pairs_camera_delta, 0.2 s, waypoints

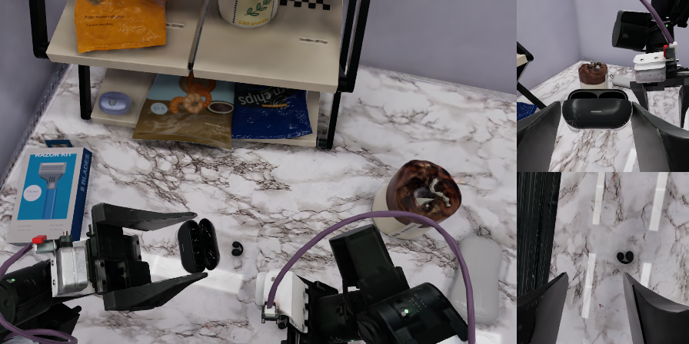R 51 236 618, -70 34 62, 8 -83 54, 57. L -88 95 530, 92 -31 -23, 23 92 -32, 69. Camera 777, 0 -39 -92

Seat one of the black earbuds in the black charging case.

R: position x=-9 y=-11 z=+39 rotation rx=+8.7 ry=-9.4 rz=+0.5 grip=+1 | L: position x=+2 y=+10 z=+21 rotation rx=-4.8 ry=-2.6 rz=+3.1 grip=-41
